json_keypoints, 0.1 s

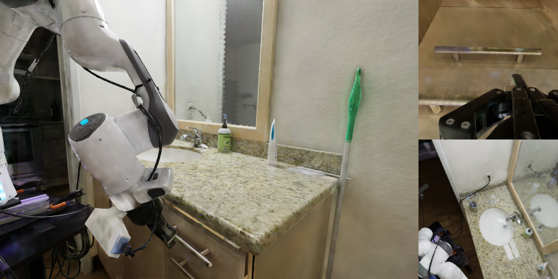R 123 -573 -97, 44 -18 -88, 38 92 0, 0. Camera -271 -842 240, 91 39 -16, 40 -92 2
{"arm": {"points": [70.6, -551.4, 8.8, 119.4, -582.3, -96.9, 127.0, -563.8, -96.9]}}

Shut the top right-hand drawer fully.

{"arm": {"points": [88.9, -561.1, 6.0, 141.7, -593.4, -97.3, 149.3, -574.9, -97.3]}}
